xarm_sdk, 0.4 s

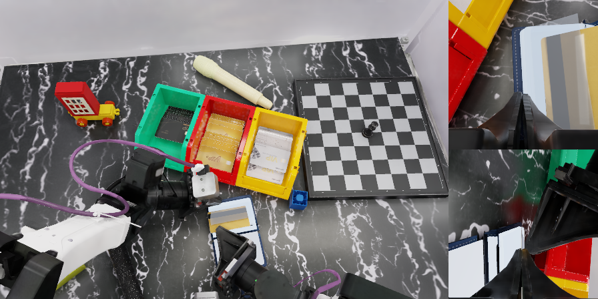R 258 -1 36, 61 73 -29, 38 6 93, 0. L 333 -1 27, 5 -91 -41, -100 -6 0, 0. Camera 133 -8 753, 40 -2 -91, -7 -100 -1
right.set_servo_cartesian([257.6, -1.1, 35.7, 107.6, -14.0, 135.8])
right.set_gripper_position(3)
left.set_servo_cartesian([333.1, -1.0, 27.0, 179.4, -65.6, -86.0])
left.set_gripper_position(0)

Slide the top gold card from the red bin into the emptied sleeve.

right.set_servo_cartesian([246.8, -11.9, 35.8, 108.0, -14.3, 135.7])
right.set_gripper_position(0)
left.set_servo_cartesian([327.2, 1.6, 21.2, 173.9, -64.4, -81.0])
